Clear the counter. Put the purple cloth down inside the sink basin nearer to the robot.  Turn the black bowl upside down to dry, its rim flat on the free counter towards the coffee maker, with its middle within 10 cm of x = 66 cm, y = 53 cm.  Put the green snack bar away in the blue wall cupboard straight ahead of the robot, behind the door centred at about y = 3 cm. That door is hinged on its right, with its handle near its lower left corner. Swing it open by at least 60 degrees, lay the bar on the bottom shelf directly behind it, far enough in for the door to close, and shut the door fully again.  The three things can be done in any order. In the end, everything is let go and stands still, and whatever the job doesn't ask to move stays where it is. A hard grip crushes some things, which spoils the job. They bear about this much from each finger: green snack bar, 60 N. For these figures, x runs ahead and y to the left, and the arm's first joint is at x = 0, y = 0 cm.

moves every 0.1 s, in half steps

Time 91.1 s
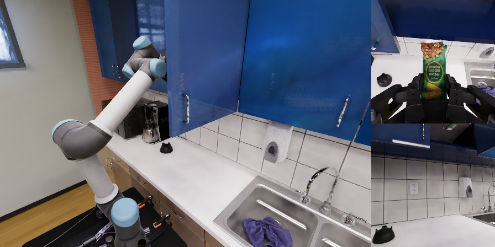C522 R489547508551573546571494429035

R498458491508524517490
R499478496504514509490
R500490500502508506490
hold
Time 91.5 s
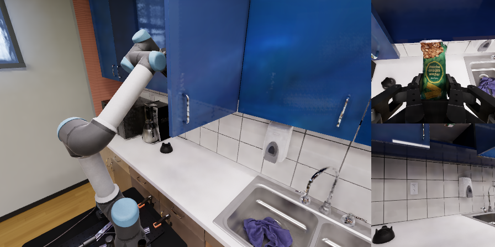C522 R489542507551574544565500424035

hold
hold
hold
hold
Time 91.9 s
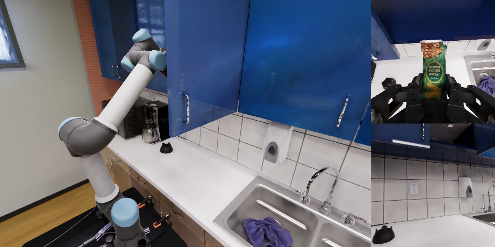C522 R489543508551574543564500423035

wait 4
R519496516
R570490555
R643488606
R718498650
R692500629
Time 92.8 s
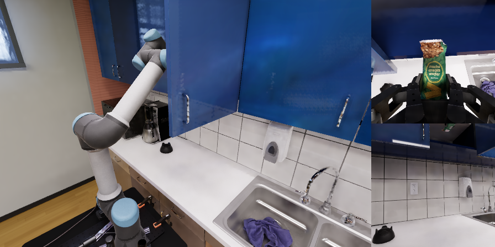C522 R503541518551575543564500424035

R724520638
R724536628
R676534596
R646534576
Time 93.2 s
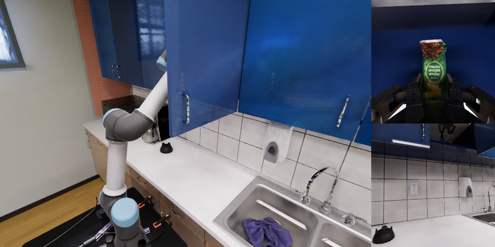C522 R528544534551575543564500424035

R595524547
R557516527
R532508513
R518504507
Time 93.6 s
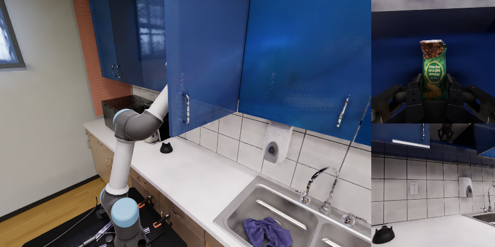C522 R536547538551575543564500424035

R510500503
R507500500
R504500499
hold
